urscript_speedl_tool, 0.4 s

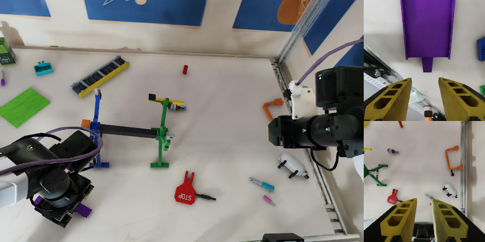R 290 460 278, -4 89 46, 100 0 8, 26. L -185 631 135, 4 100 -6, 43 4 90, 47. Camera 699, 10 84 54, 99 -12 0

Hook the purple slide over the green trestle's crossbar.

speedl(in_tool([0.000, 0.000, 0.000, 0.00, 0.00, 0.00]), a=5) # right
rq_move(184) # right
speedl(in_tool([0.000, -0.003, 0.009, 0.02, 0.01, 0.00]), a=5) # left
rq_move(124) # left
